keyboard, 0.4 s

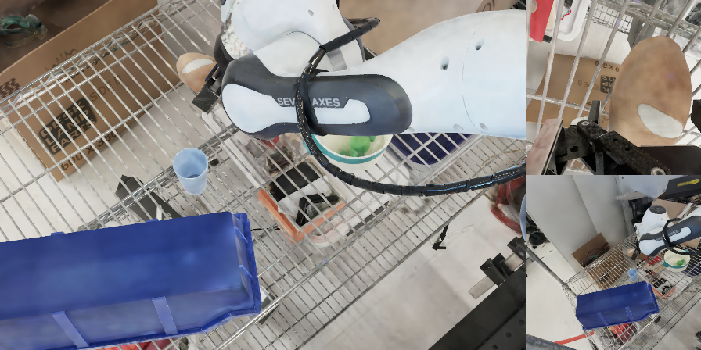R -76 846 578, -35 92 19, -49 -1 -87, 85. Camera 864, 0 90 44, 100 0 0

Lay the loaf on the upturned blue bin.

-
